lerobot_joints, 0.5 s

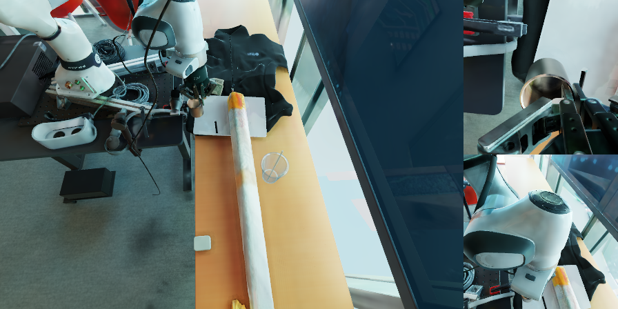R joints -35 11 13 -147 -18 160 73, 430 -164 139, 2 -7 -100, 98 19 1, 8. Camera 511 -707 763, 3 45 -89, 100 -6 0
{"j1.pos": -34.7, "j2.pos": 10.7, "j3.pos": 12.9, "j4.pos": -146.9, "j5.pos": -17.7, "j6.pos": 160.2, "j7.pos": 73.0, "grip.pos": 9}

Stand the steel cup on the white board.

{"j1.pos": -27.8, "j2.pos": 16.5, "j3.pos": 13.2, "j4.pos": -140.5, "j5.pos": -20.7, "j6.pos": 158.1, "j7.pos": 78.6, "grip.pos": 0}
